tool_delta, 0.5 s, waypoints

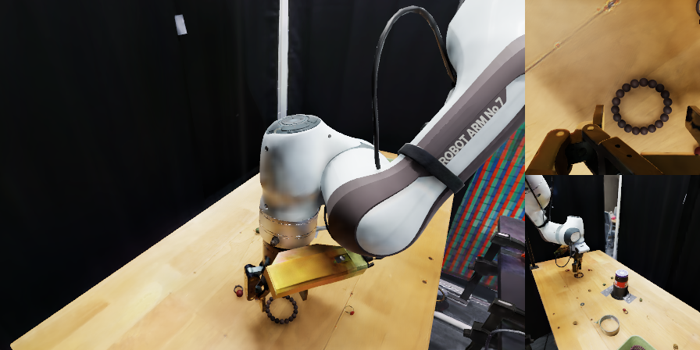R 35 457 321, -2 100 -3, -95 -2 -30, 78. Camera 484, 0 50 87, 100 1 0

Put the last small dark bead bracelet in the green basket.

R500498517503497502499
